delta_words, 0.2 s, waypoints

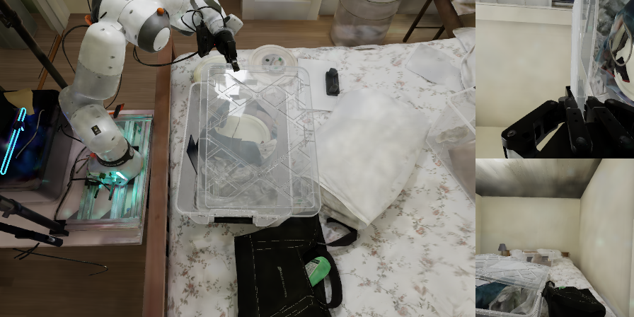R -10 833 772, 30 0 -95, -6 100 -1, 8. Camera 1196, 0 89 45, 100 0 0

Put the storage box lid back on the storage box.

R left 31 up 14 near 1 tipnear 2 cw 2 tipright 3 close 8
